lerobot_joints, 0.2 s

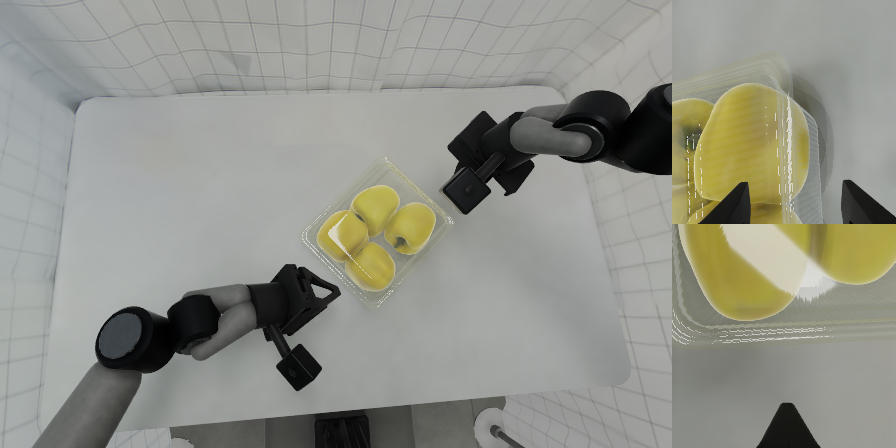R joints -48 60 -61 -103 -17 -12 -63, 414 -162 145, -3 25 -97, 74 65 14, 0. L joints 31 59 -2 -138 -40 -43 -46, 248 43 92, 5 -78 -63, -45 54 -71, 35. Camera 239 62 621, 23 -8 -97, -6 -100 6
{"right_j1.pos": -47.9, "right_j2.pos": 59.8, "right_j3.pos": -60.8, "right_j4.pos": -103.4, "right_j5.pos": -16.8, "right_j6.pos": -12.0, "right_j7.pos": -62.5, "right_grip.pos": 0, "left_j1.pos": 30.5, "left_j2.pos": 58.9, "left_j3.pos": -2.3, "left_j4.pos": -137.8, "left_j5.pos": -39.9, "left_j6.pos": -43.0, "left_j7.pos": -46.1, "left_grip.pos": 39}

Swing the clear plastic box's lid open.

{"right_j1.pos": -47.7, "right_j2.pos": 59.5, "right_j3.pos": -60.7, "right_j4.pos": -102.8, "right_j5.pos": -16.9, "right_j6.pos": -12.2, "right_j7.pos": -62.7, "right_grip.pos": 0, "left_j1.pos": 30.4, "left_j2.pos": 58.7, "left_j3.pos": -2.7, "left_j4.pos": -136.9, "left_j5.pos": -39.8, "left_j6.pos": -43.5, "left_j7.pos": -45.8, "left_grip.pos": 39}
